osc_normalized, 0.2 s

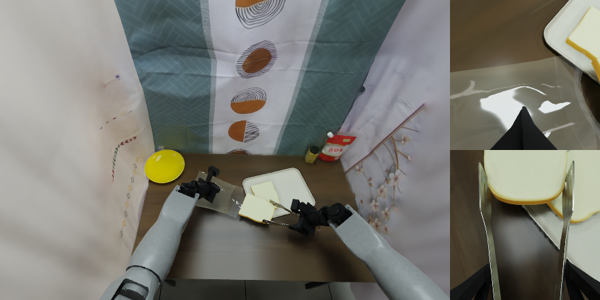R 467 -230 92, 22 53 -82, 91 -41 -1, 68. L 610 88 94, 46 -51 -73, -62 -77 15, 0. Base. Camera 159 59 1003, 59 -1 -81, -1 -100 1

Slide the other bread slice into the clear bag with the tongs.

[0.030, 0.025, 0.000, 0.000, 0.000, 0.013, -0.22, 0.000, 0.000, 0.000, 0.000, 0.000, 0.000, 1.00, 0.000, 0.000, 0.000]
